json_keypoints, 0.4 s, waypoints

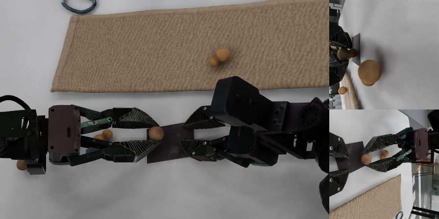R 396 88 10, 13 90 -41, 99 -14 1, 20. L 390 138 27, 21 -82 -54, 97 23 3, 23. Camera 149 -211 710, 35 41 -84, 14 -91 -39
{"right": {"points": [380.5, -20.1, 59.1, 376.1, 91.1, 9.9, 415.4, 85.7, 10.2]}, "left": {"points": [364.7, 236.2, 91.9, 410.8, 143.3, 28.0, 369.2, 133.3, 26.9]}}

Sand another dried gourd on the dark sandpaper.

{"right": {"points": [377.3, -21.7, 52.3, 372.7, 88.5, 1.3, 411.3, 83.2, 1.2]}, "left": {"points": [377.0, 240.1, 92.3, 415.8, 145.5, 28.8, 396.5, 140.3, 27.9]}}
